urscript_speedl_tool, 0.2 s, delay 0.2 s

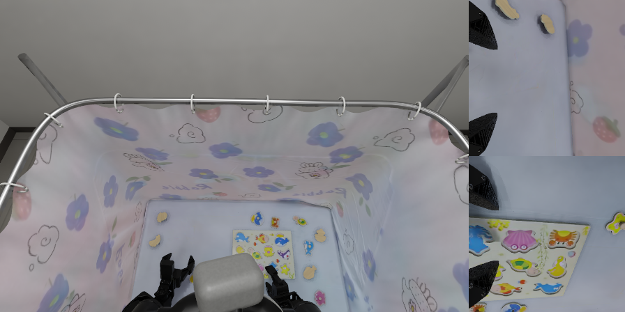R 145 1314 92, -31 79 53, -3 -56 83, 72. L -252 1256 177, 9 64 76, 99 0 -12, 88. Camera 1343, 0 87 49, 100 0 0

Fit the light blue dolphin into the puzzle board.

speedl(in_tool([-0.003, -0.031, -0.045, -0.01, -0.01, 0.02]), a=5) # right
rq_move(55) # right
speedl(in_tool([0.000, 0.000, 0.000, 0.00, 0.00, 0.00]), a=5) # left
rq_move(13) # left
